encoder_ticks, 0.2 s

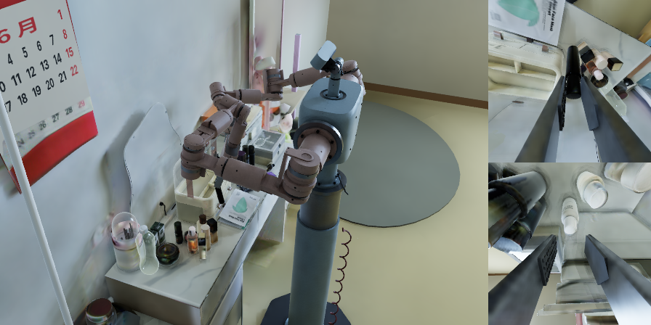R joints -24 89 37 -52 26 117 -54, 502 -298 150, -2 -45 -89, 100 -6 0, 36. L joints -9 88 2 -98 97 -97 -114, 376 168 260, 29 13 -95, -33 94 3, 18. Camera -254 1454 1335, 31 -77 -56, -93 -37 0
1770,3064,2467,1451,2348,3381,1432,36,1941,3048,2067,937,3155,947,755,18

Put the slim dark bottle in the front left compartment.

1770,3064,2467,1451,2348,3381,1432,36,1949,3156,2099,1045,3221,911,663,12
